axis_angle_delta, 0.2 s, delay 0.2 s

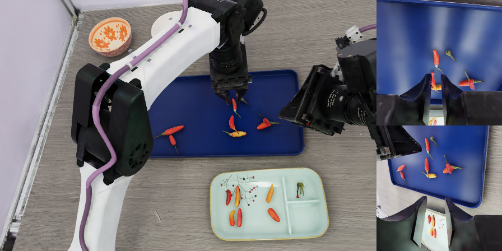R 325 -43 109, 53 54 -65, -2 -76 -65, 27. L 406 77 51, 17 2 -98, 11 -99 0, 15. Camera 0 0 704, 44 22 -87, 10 -97 -20

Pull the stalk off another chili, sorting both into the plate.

right rotation: 0.53 0.54 -0.66 0.1; gripper: 2.8
left position: 0.3 0.0 -2.7; rotation: 0.41 0.69 -0.60 1.5; gripper: 1.5
